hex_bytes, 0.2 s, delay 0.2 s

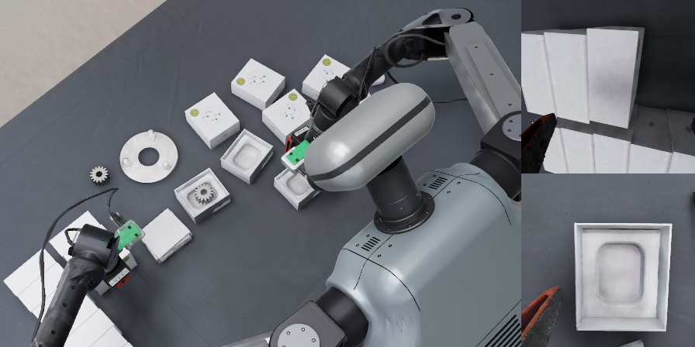R 97 1312 632, -26 94 -22, -65 0 76, 91. L -314 1245 391, -18 97 18, 68 25 -68, 91. Camera 1390, 0 90 43, 100 0 0

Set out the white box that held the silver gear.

7DE7FF85A80080080000080080080080080080000F
